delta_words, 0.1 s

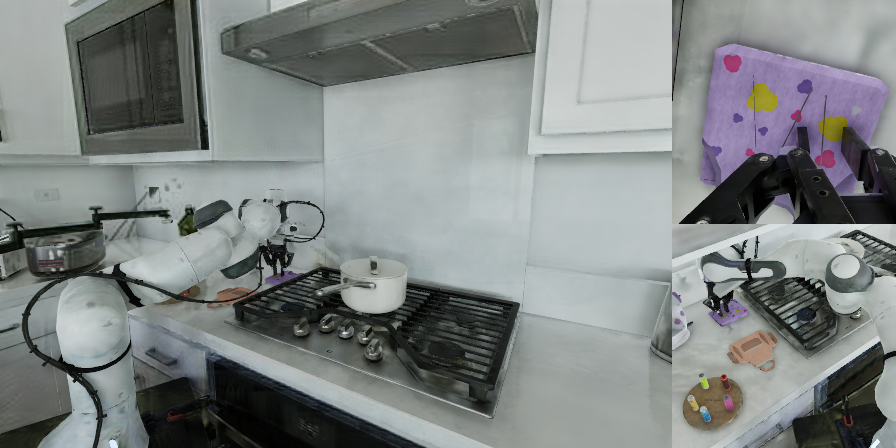R -242 436 1368, 1 100 -1, -95 1 31, 28. Camera 465, 0 17 99, 100 1 0

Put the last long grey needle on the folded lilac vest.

R left 1 up 15 near 5 open 1
